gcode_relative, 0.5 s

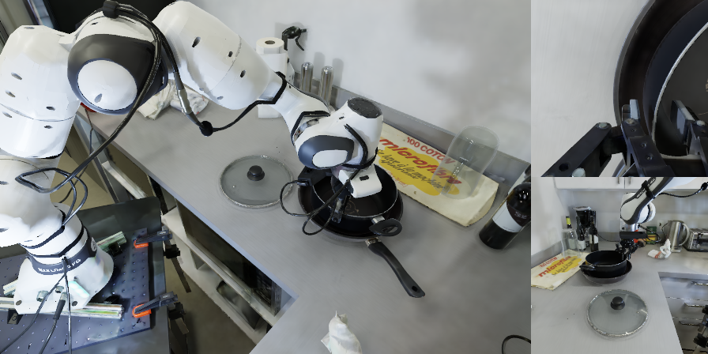R 673 -59 103, 2 3 -100, 71 70 4, 35. Camera 322 -529 779, 21 69 -70, 96 -29 0

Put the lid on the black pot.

G91 G1 X-26.3 Y49.1 Z45.7 A-0.5 B0.7 C-0.1 S53.8
